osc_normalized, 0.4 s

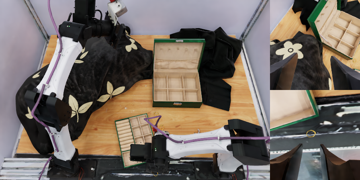R -8 -47 45, 6 -2 -100, -10 -99 1, 35. L 444 73 333, 40 -82 -41, -90 -44 1, 61. Camera -147 11 952, 49 3 -87, 1 -100 -3

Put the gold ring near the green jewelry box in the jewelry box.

[0.005, 0.017, -0.107, 0.024, 0.017, 0.010, 0.20, -0.001, -0.005, 0.006, -0.004, -0.009, -0.008, -0.40]
